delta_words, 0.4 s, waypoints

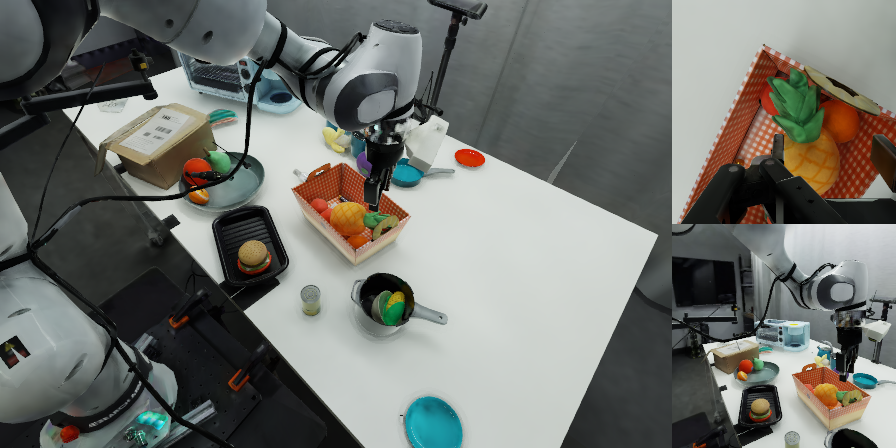R 96 521 531, 3 100 -1, -42 1 -91, 67. Camera 698, 0 75 66, 100 0 0

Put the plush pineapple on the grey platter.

R right 15 down 1 away 9 ccw 2 tipleft 1 close 1
